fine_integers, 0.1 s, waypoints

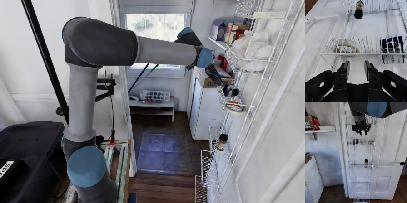R 559 349 345, 59 -41 -70, 46 88 -12, 30. Camera 209 -319 650, 3 85 -53, 100 -3 0
55863,34869,34451,5131,23240,-3765,2991

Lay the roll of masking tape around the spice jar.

57914,34384,35076,5379,23448,-3861,2990
